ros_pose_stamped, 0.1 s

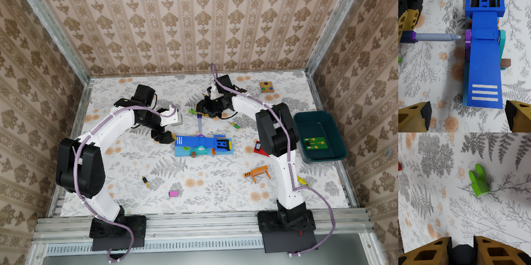R 462 -6 66, 18 71 -68, 1 -70 -72, 21. L 331 97 140, 9 -61 -79, -100 -9 -4, 66. Camera -138 -9 939, 49 1 -87, -3 -100 -2
right_pose: {position: {x: 0.4617, y: -0.0059, z: 0.0659}, orientation: {x: -0.917, y: 0.030, z: -0.087, w: 0.388}}
right_gripper: {position: 0.0207}
left_pose: {position: {x: 0.3312, y: 0.0974, z: 0.1398}, orientation: {x: 0.692, y: -0.645, z: 0.254, w: 0.204}}
left_gripper: {position: 0.0656}

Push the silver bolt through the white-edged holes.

right_pose: {position: {x: 0.4618, y: -0.0070, z: 0.0645}, orientation: {x: -0.918, y: 0.032, z: -0.086, w: 0.385}}
right_gripper: {position: 0.0073}
left_pose: {position: {x: 0.3181, y: 0.0946, z: 0.1208}, orientation: {x: 0.684, y: -0.671, z: 0.208, w: 0.196}}
left_gripper: {position: 0.0658}
